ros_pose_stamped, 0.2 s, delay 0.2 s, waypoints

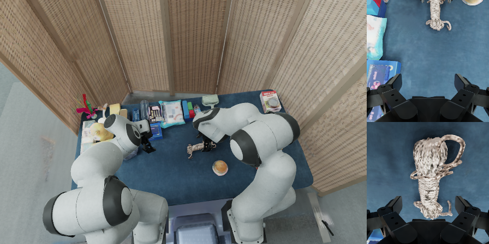R 385 -41 58, -9 42 -90, -97 -23 -1, 85. L 349 227 180, 10 -41 -91, -97 -24 0, 85. Camera -147 45 1253, 50 1 -87, -3 -100 -3
right_pose: {position: {x: 0.3847, y: -0.0410, z: 0.0576}, orientation: {x: -0.766, y: 0.604, z: 0.169, w: 0.140}}
right_gripper: {position: 0.0846}
left_pose: {position: {x: 0.3487, y: 0.2269, z: 0.1801}, orientation: {x: 0.768, y: -0.603, z: 0.169, w: 0.135}}
left_gripper: {position: 0.0850}

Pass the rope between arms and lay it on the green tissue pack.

right_pose: {position: {x: 0.3865, y: -0.0418, z: 0.0321}, orientation: {x: -0.767, y: 0.606, z: 0.167, w: 0.129}}
right_gripper: {position: 0.0845}
left_pose: {position: {x: 0.3487, y: 0.2269, z: 0.1801}, orientation: {x: 0.767, y: -0.605, z: 0.169, w: 0.135}}
